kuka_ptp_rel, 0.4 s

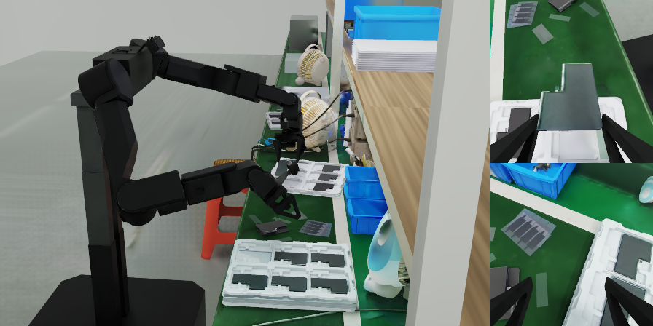R joints -27 35 23 -88 -38 5 57, 541 -269 119, 65 22 -73, 39 -92 8, 76. L joints 68 -34 -77 54 10 -71 18, 512 184 111, -4 -68 -73, -98 18 -11, 65. Camera 579 -1760 805, -11 93 -34, 99 11 0

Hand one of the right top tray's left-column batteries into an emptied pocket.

R: PTP_REL {A1 -0.53, A2 0.19, A3 -2.53, A4 4.52, A5 -0.22, A6 -3.63, A7 0.68}
R: GRIP(77.6)
L: PTP_REL {A1 1.03, A2 0.20, A3 -1.73, A4 -2.77, A5 -3.40, A6 -1.23, A7 3.49}
L: GRIP(51.8)
